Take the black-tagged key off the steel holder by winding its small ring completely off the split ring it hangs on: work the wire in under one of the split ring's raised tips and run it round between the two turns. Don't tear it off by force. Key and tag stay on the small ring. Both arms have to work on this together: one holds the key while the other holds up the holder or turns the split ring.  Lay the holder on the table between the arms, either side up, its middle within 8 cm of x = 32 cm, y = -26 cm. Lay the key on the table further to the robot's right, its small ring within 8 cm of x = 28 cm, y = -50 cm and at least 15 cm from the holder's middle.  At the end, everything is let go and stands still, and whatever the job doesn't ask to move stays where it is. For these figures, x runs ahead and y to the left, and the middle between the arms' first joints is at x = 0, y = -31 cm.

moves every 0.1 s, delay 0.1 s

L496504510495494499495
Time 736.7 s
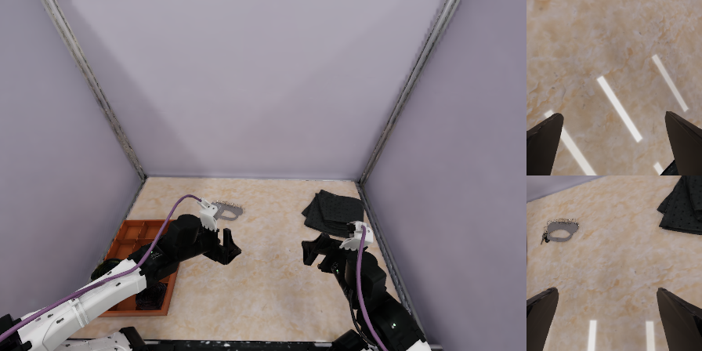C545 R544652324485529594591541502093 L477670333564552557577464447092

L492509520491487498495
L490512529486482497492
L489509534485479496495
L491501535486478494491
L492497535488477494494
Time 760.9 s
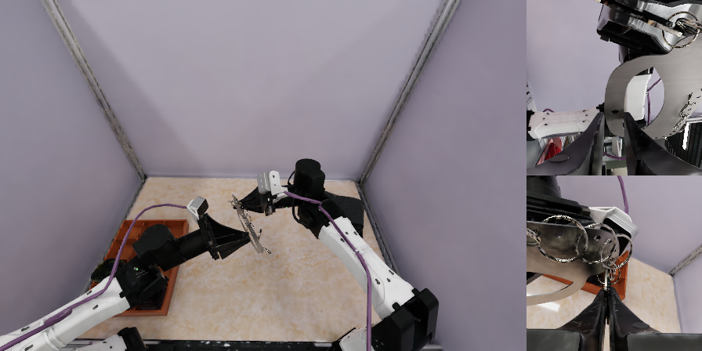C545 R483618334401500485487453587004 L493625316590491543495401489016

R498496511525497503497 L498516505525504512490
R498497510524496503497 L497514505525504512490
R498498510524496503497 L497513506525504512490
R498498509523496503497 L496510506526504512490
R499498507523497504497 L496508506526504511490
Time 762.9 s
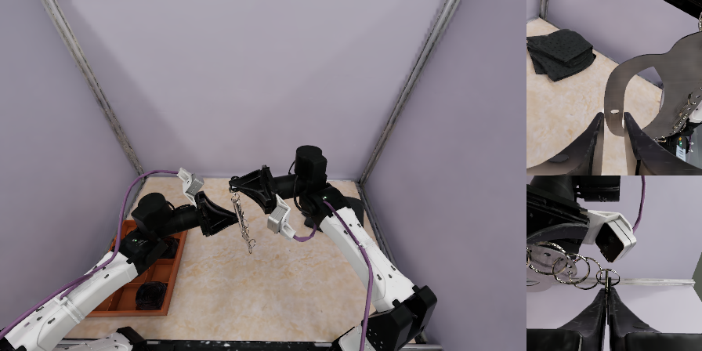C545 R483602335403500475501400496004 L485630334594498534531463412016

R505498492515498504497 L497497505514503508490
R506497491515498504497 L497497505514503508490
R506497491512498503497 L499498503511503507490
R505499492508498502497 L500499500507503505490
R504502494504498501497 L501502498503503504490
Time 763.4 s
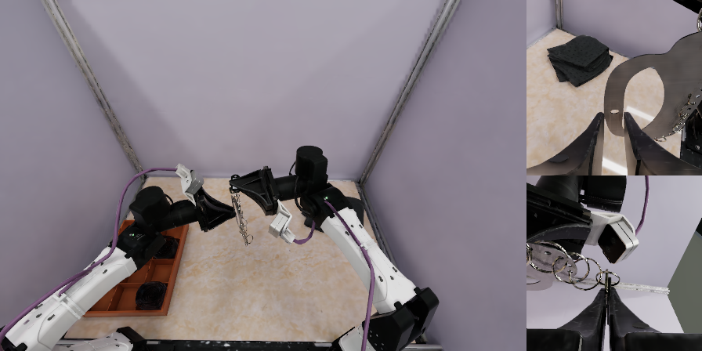C545 R484600333403500475505402481004 L483629337594499534533479408016

R504502495 L501503497501503503490
R504502496 L501503497500502503490
R504502496 L501503497499502502490
R503502496 L501503498499502502490
R502503496 L501503498
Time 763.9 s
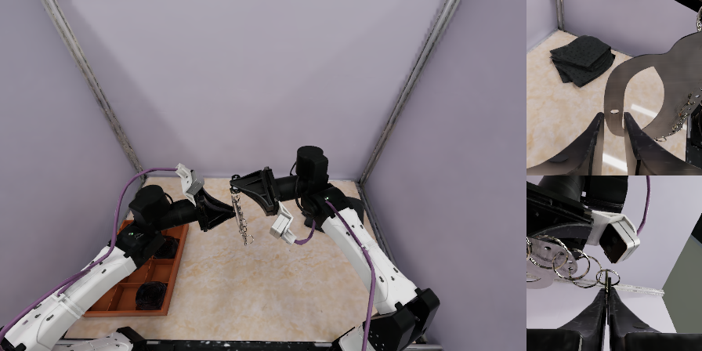C545 R484600333403500474505402479004 L484628337594500533532482407016

R501503497 L501504499
R500502499 L501503500
hold
hold
hold
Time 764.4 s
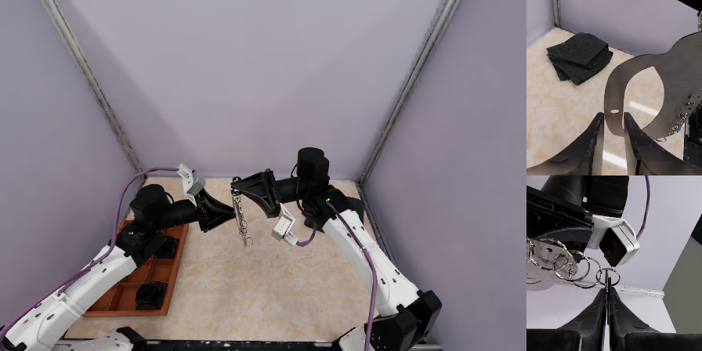C545 R485601332404500473505402480004 L484629337595501531531481407016

hold
hold
hold
hold
hold
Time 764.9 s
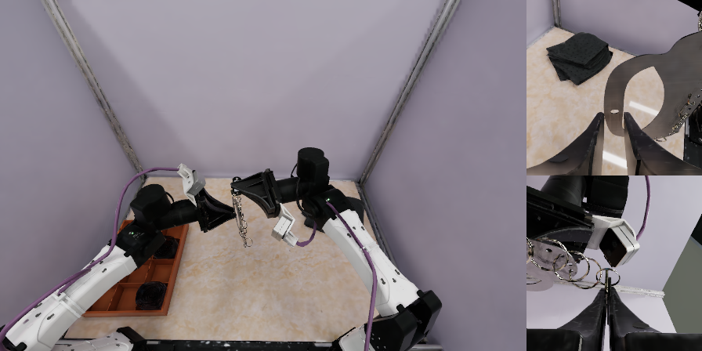C545 R485601332404500473505402480004 L484629337595501531531481407016

hold
hold
hold
hold
hold
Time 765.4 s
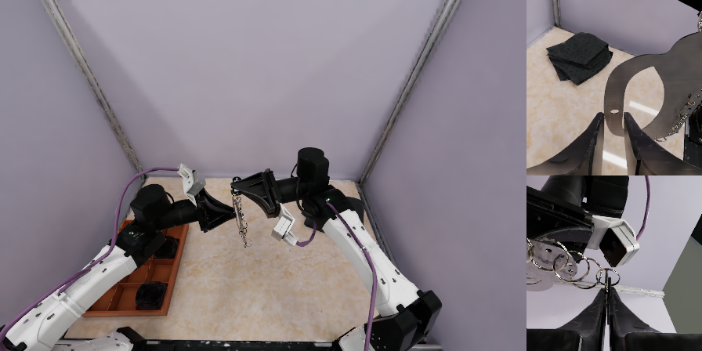C545 R485601332404500473505402480004 L484629337595501531531481407016

hold
hold
hold
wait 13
L500500499500500500514
L500500500500500500512
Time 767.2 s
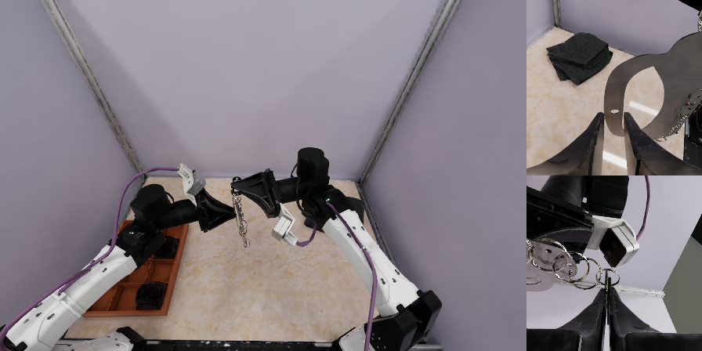C545 R485601332404500473505402480004 L484629337595501531531481407017

L500500499500500500511
hold
R500502501 L499498498
R500502501 L499498498
R500502500 L491498494
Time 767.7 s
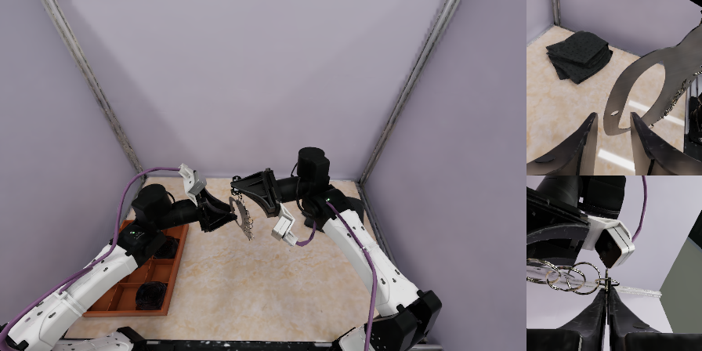C545 R485600332404500473506403478004 L484630337595502531531481407028

R500502500 L483498491
R500502500 L477491485502499501500
R500502500 L475485480503498502500
L481477478505498503500
L489471478506498504500
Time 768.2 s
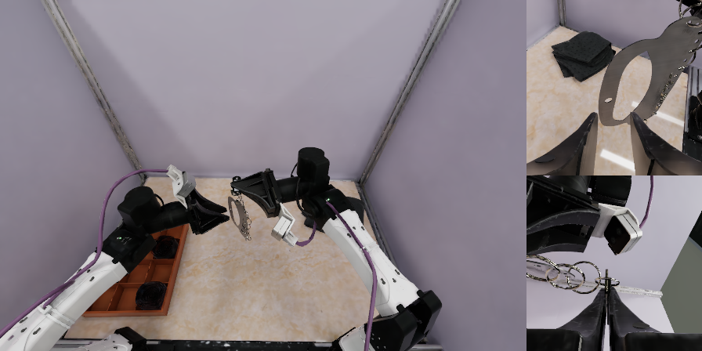C545 R485601332404500473506402479004 L478626332594502534534482408028

L495465482507497505494
L499462483507496505494
L502463485507495506493
L504466488506494506500
L510470495506493506500
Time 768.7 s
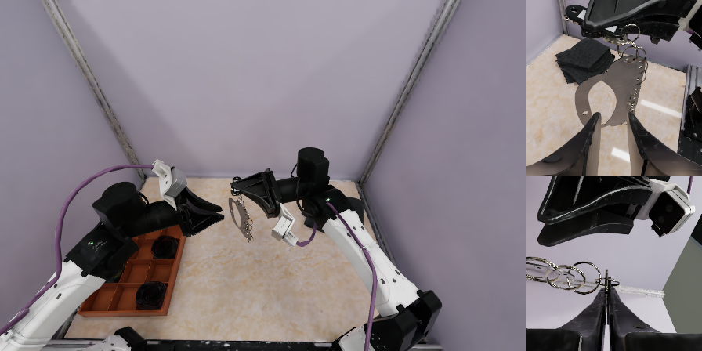C545 R485601332404500473505402480004 L479611324594503535535492407020

L516477502505493506500
L512491508503493506500
L505499510501493505500
L497501508501494503500
L496496505502496501500
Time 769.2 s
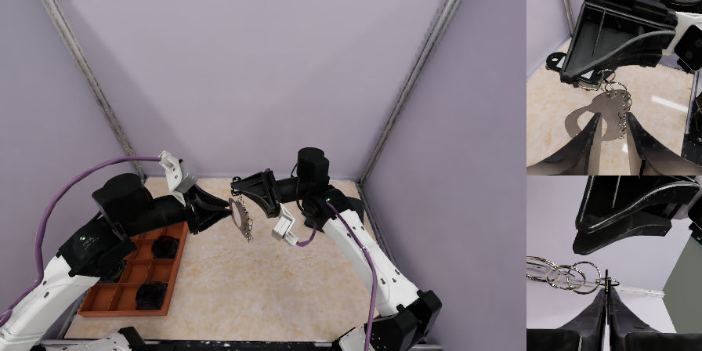C545 R485601332404500473505402480004 L483607324592507539540496408020

L498493502503498500500
L499491501503499499500
L499492501503499499500
L500494501
L500498501
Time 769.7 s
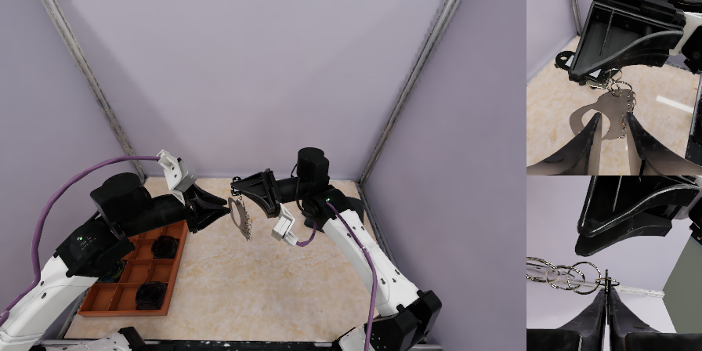C545 R485601332404500473505402480004 L483606325591507541542498409020

L501498500
hold
hold
hold
hold
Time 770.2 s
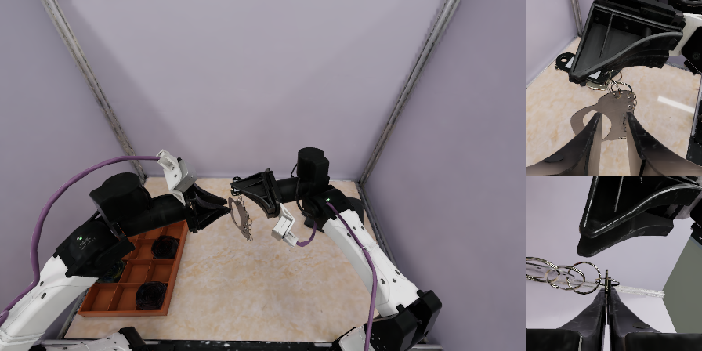C545 R485601332404500473505402480004 L483606325591507541542498409020

hold
hold
hold
hold
hold
hold
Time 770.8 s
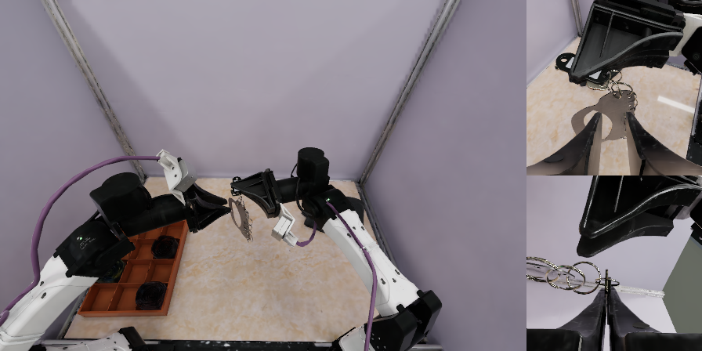C545 R485601332404500473505402480004 L483606325591507541542498409020

hold
hold
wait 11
L503500502
L506499503
L506499503
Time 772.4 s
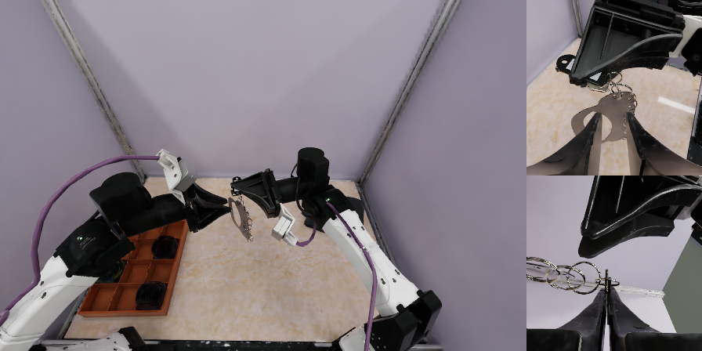C545 R485601332404500473505402480004 L483605325591506541541499409020

L506499503
L506498503
L506497503
L507498504
L507499505
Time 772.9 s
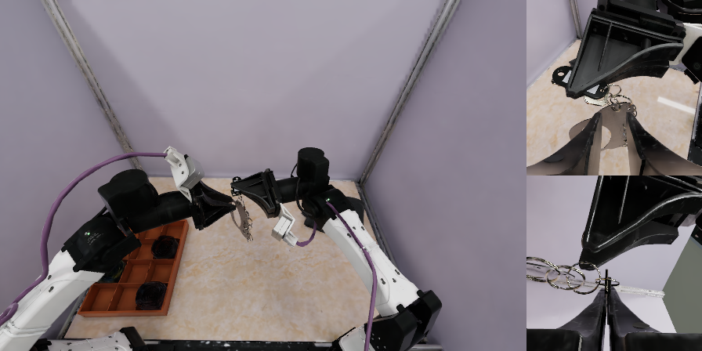C545 R485601332404500473505402480004 L486605326591506541541499409020

L506500504
L503499503
hold
L500498500
L500498500
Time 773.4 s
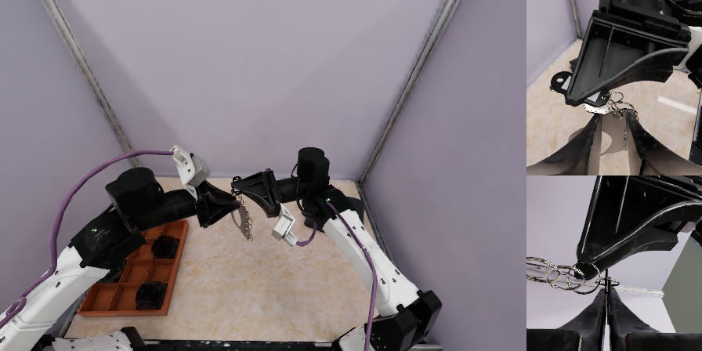C545 R485601332404500473505402479004 L488605327591507541541499409020

L500498500
L500498500501500500494
L500498499501500500494
L500498499
L500498498
L501498498
L500499498
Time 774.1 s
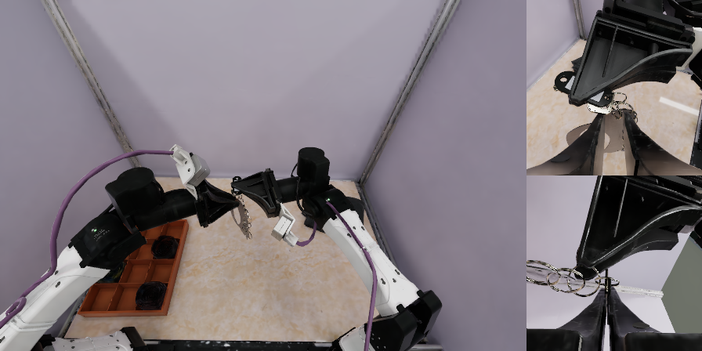C545 R485601332404500473506402479004 L488605328590507543543499410015

L500499498500501500495
L500500499500501500495
hold
hold
R500502501
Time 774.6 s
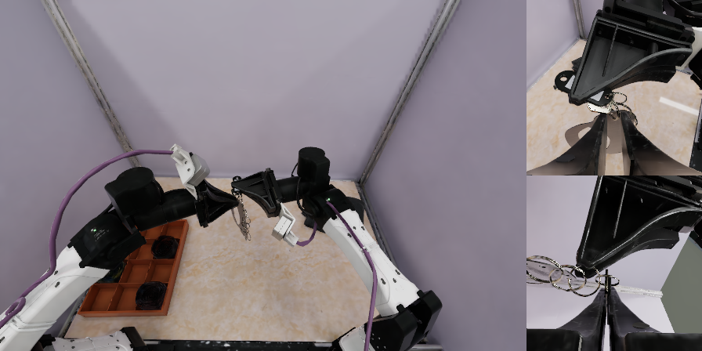C545 R485601332404500473506402479004 L487605328590507543543499410011

hold
hold
hold
hold
hold
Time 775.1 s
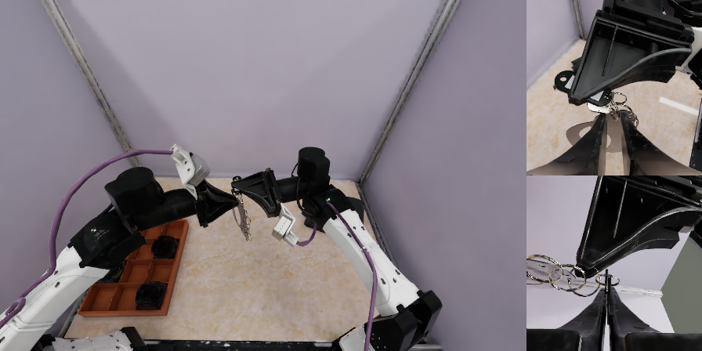C545 R485601332404500473506402479004 L488605328590507542543499410011

hold
hold
hold
hold
hold
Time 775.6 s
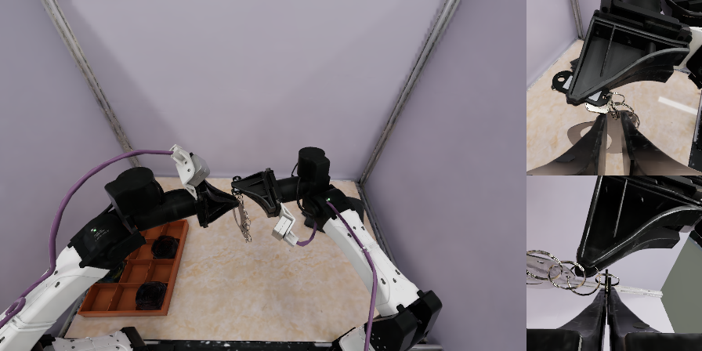C545 R485601332404500473506402479004 L488605327591507542542499409011

hold
hold
hold
hold
hold
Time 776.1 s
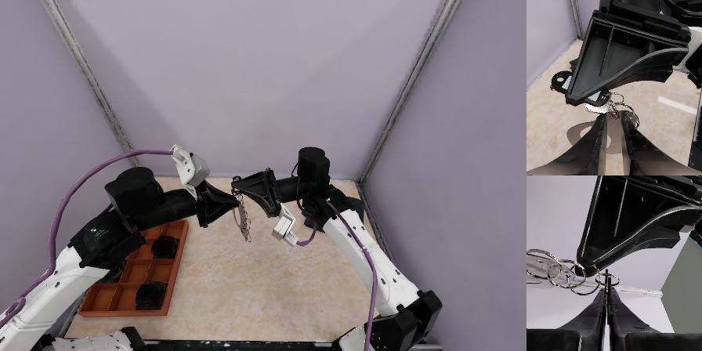C545 R485601332404500473506402479004 L488605327591507541541499409011

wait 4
L499499500
hold
L499498500
L498497500
L498497500
L498496499
L498496499
L498496499
L498496499
L498496499
L498496500
L499497500
L499497501
L500498501
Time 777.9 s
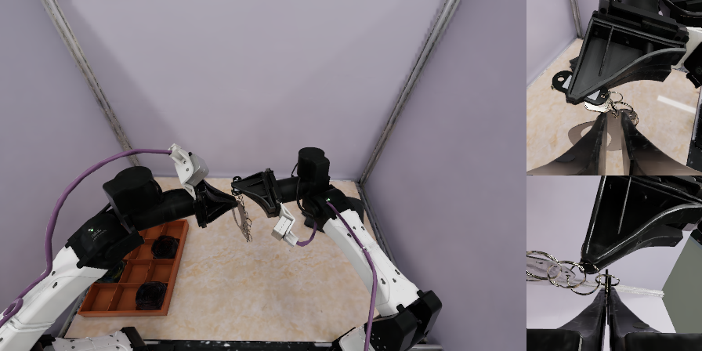C545 R485601332404500473505402479004 L487604327591508541541498409011

L500498501
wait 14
L501499501
L501500501
hold
hold
hold
hold
L501501500501500499495
L500501500501500499489
L501501500500500499491
L501502499
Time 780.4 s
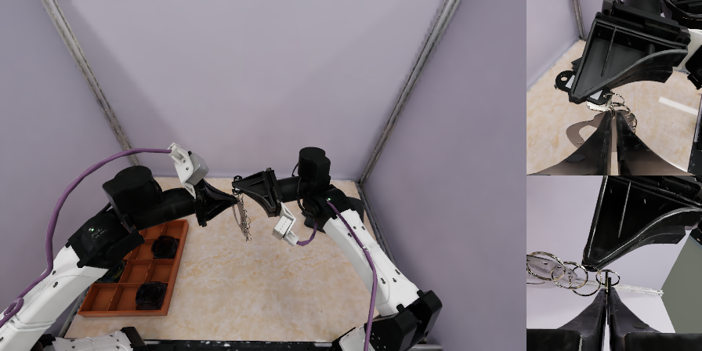C545 R485601333403500474505402479004 L487604328590507542542499409002

L501503498
L501503498
L501502498
L500502498
L500502498
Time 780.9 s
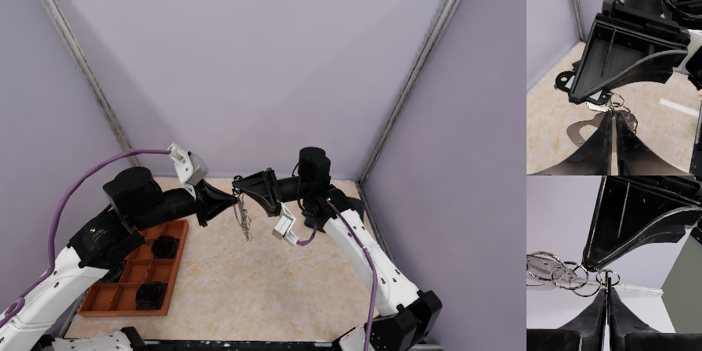C545 R485601333403500474505402479004 L487604328590506542542499409002

L500502498
L500502498
L500502498
L500502498
L500502499
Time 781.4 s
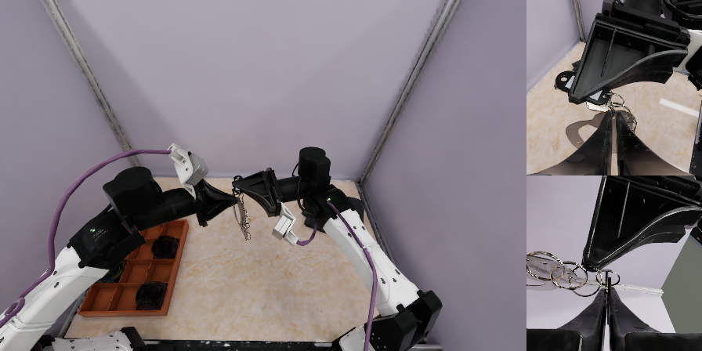C545 R485601333403500474505402479004 L487604328590506542542499409002

L500502499
L500502499
L500502499
L500501499
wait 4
R501499500
R503499501
R505499502
R507498503
R507498503
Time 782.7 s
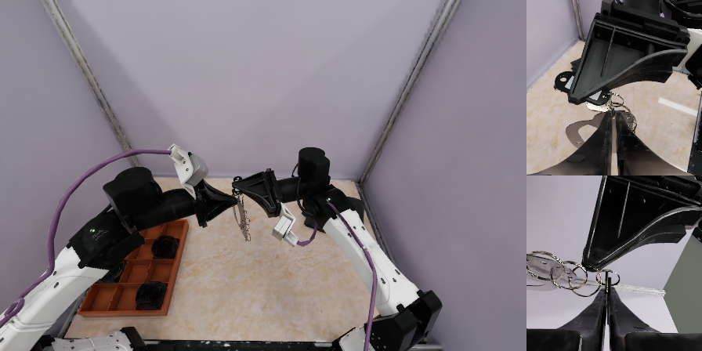C545 R485601332404501474505402480004 L487605327591506542542498409002

R507497503
R506497504
R507496504
R506496504
R506496504
R505496503
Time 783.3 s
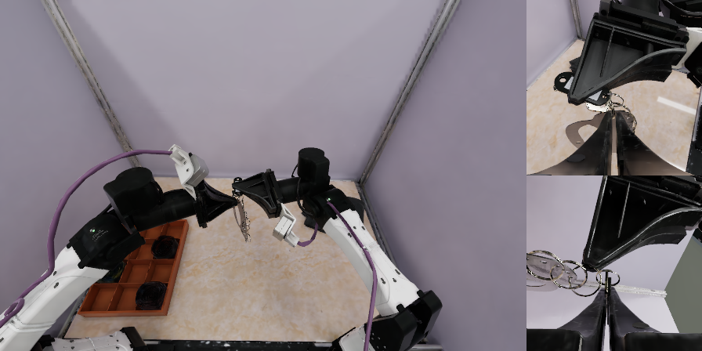C545 R486602332404501473505402481004 L487605327591507541541498409002

R504496503
R503495503
R502495503
R502495503
R501496502
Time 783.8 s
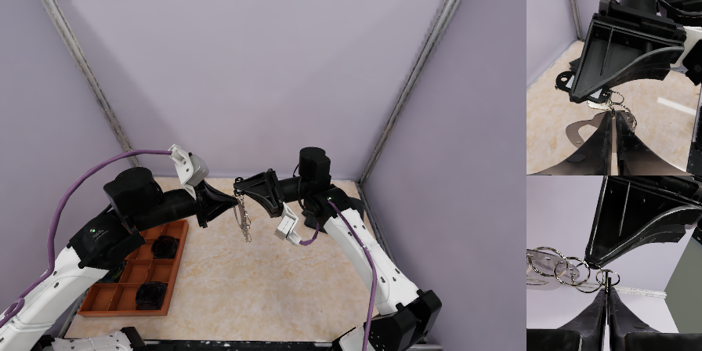C545 R486602333404500472505402481004 L488604327591506541541498409002

R501497501
R500498501
R500498501 L500502501
R500498501
R500498501
R500498501
R500498501
hold
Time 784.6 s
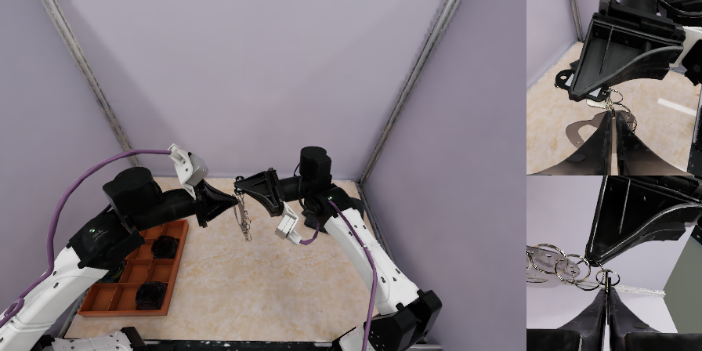C545 R487601333404500473505402480004 L488604327591506541541499409002

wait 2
L500502500
L500502500
hold
R501497499 L500502500500500501514
R501496498 L500502500500500501507
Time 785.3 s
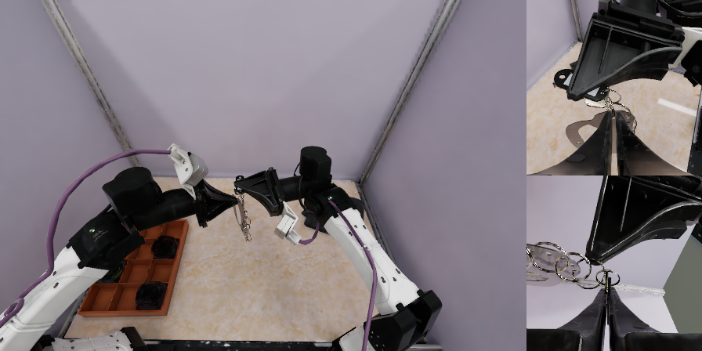C545 R487601333404500473505402480004 L488604327591506541541499409002

R501497498 L500502500501500498506
R501498498 L501503501502500495500
L501505501503500493500
L501507501503500491500
L501506501503500490500
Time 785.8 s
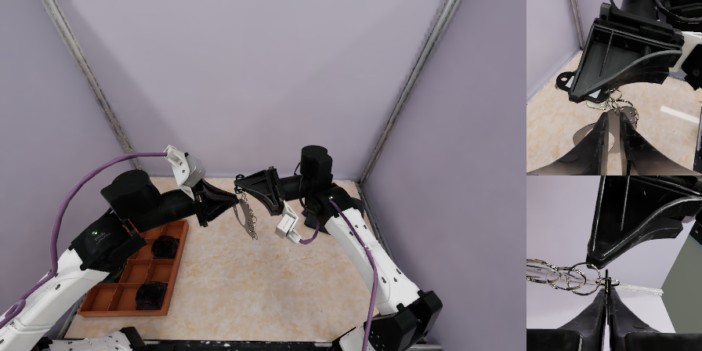C545 R487600333404500474505402479004 L488603327591498542542500409008

L501504501503500489500
L500503501502501492500
L499503501501500495500
L499503501
L498505501
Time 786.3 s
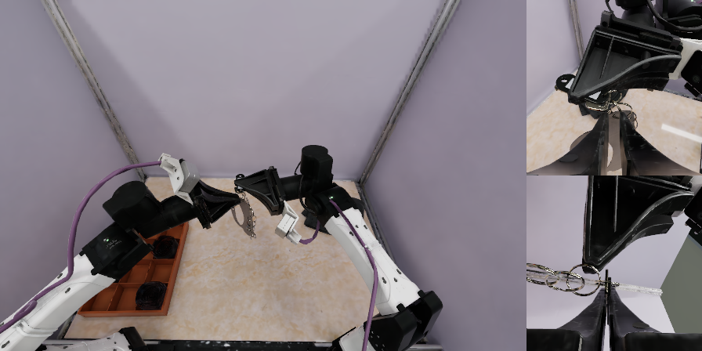C545 R487600333404500474506403478004 L489602328590489541541500409008

R499502499 L498507500
R499502499 L498507500
R500502499 L498507500
L498506501
L499506501
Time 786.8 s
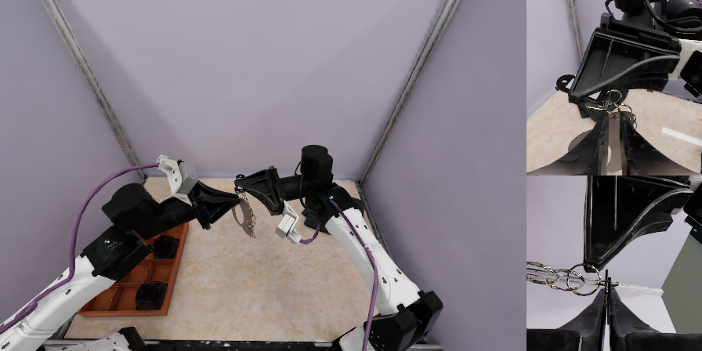C545 R487600333404500474505402480004 L488603327590487541541500409008

L500506501
L501506501
L500505501
L501505501
L501505500
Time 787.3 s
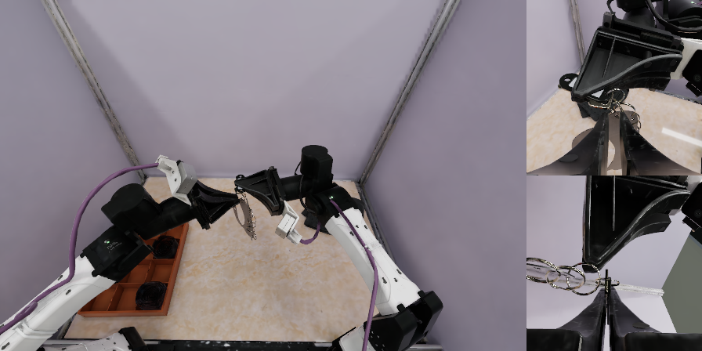C545 R487600333404500473505402480004 L488603328590487542542500409008

L501504500
L501504500
L501503500
L501502500
hold
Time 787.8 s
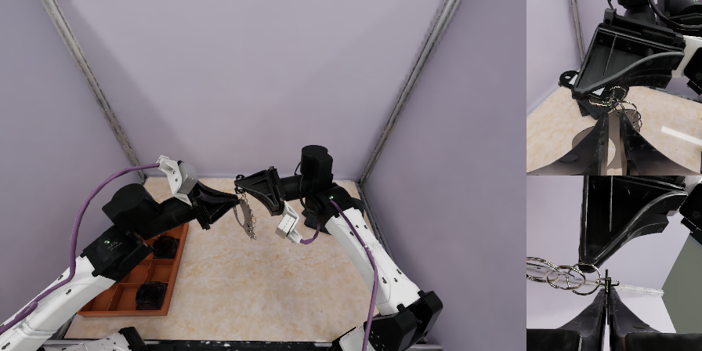C545 R487600333404500473505402480004 L488604328590488542542499409008

hold
hold
hold
hold
hold
hold
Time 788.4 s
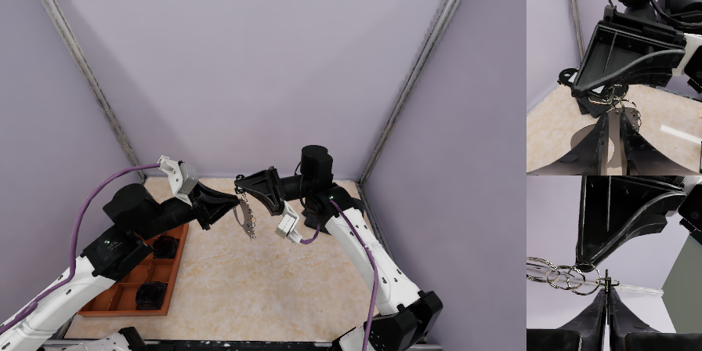C545 R487600333404500473505402480004 L488604328590489542542499409008

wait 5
L500498499
L500498499
L500498499
hold
L500498499
L500498499
hold
L500498499
hold
hold
hold
R500500500500501500497 L497498498
R500500500500503500497 L495499497
R501500501500508500497 L496498498499500503500
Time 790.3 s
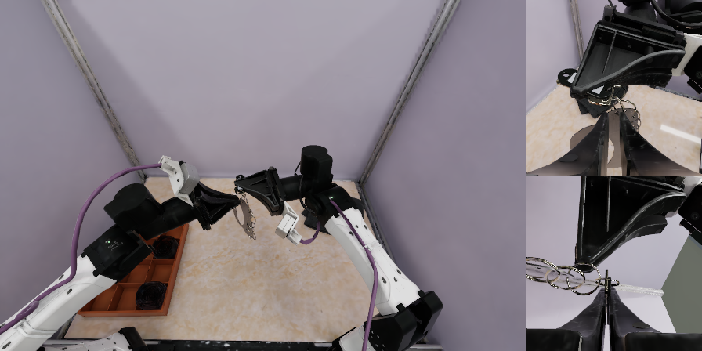C545 R487601333404500473505402480004 L488604328590489542542499409008

R503497501500512500497 L496498498498500506500
R505493501501518501497 L497497498496500508500
R505488500502521501497 L499498500496500510500
R505489500502524501497 L501506501494500512505
R505489504501527501497 L502512502493500514505
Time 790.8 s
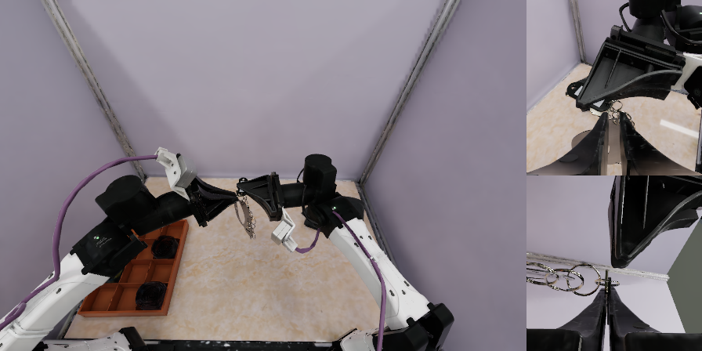C545 R488603333401501487501402479004 L487600327591493542542499409008

R506492507500528501497 L502514501493500514505
R506493509500528501497 L501513500493500514500
R507493510500526502497 L500513500493500514500
R508493510500525502497 L500512500493500514500
R508493510500520502497 L499513501495499511500
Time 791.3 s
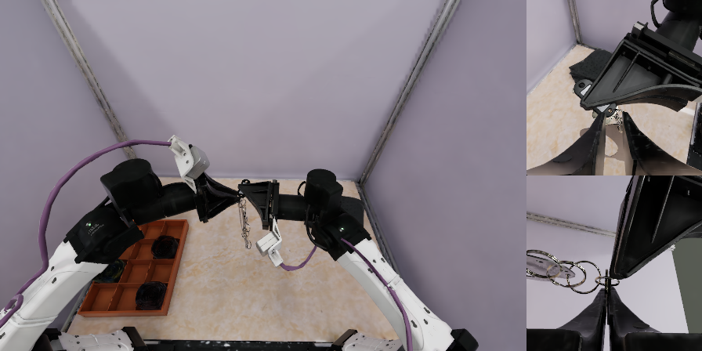C545 R488603332401503515494402479004 L489600327591509540540499409013

R507492509501517502497 L498513501496499508500
R507491507501512502497 L497513501497499506500
R505492505500508502497 L497509501499499504500
R505491502501505502497 L498506502500499503500
R504491500501504503497 L498503502
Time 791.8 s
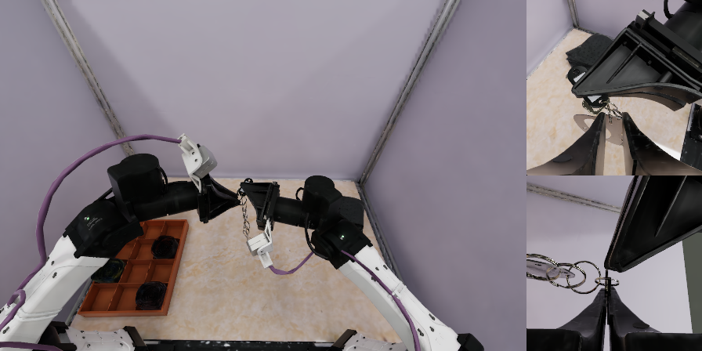C545 R489603334404504527491403480004 L489602327591515540540498409013

R503491499501503503497 L499503502
R503491498500502502497 L499501501
R502492498
R501493499
R500494499
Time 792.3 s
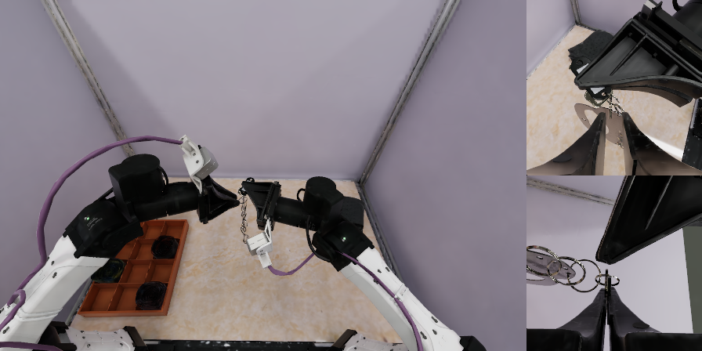C545 R490602335405503530491402481004 L488603327590517540541499409013

R500494499
R500494499
R500494499
R500494499
R500495499
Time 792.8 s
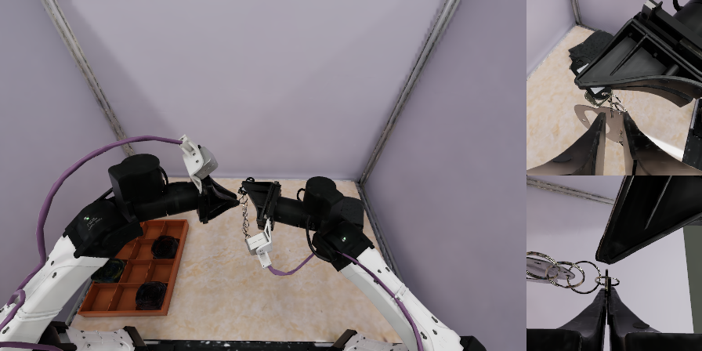C545 R490602334405503530491402481004 L488603327590517540541499409013

R500497500
hold
hold
hold
R500502501
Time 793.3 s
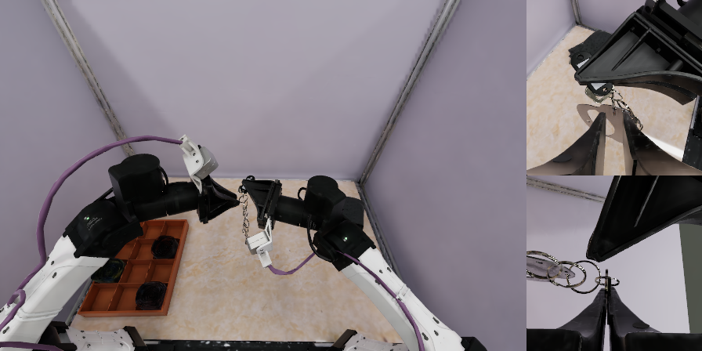C545 R490600334405502530492402480004 L488603327590517540541499409013

R500502501
R500502501
R500502501
R500502501
hold
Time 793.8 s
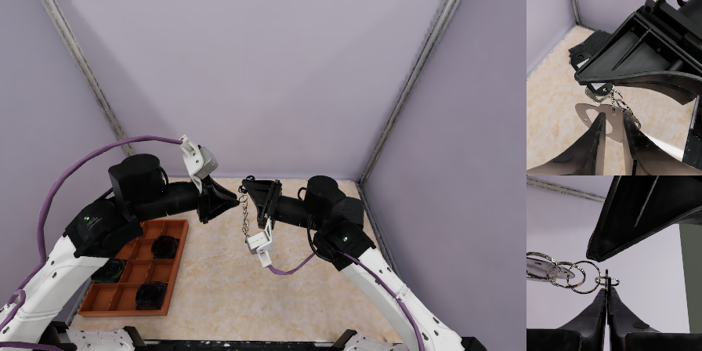C545 R490600334405502530492402480004 L488603327590517540541499409013

R500502501
R500502501
R499502501
hold
hold
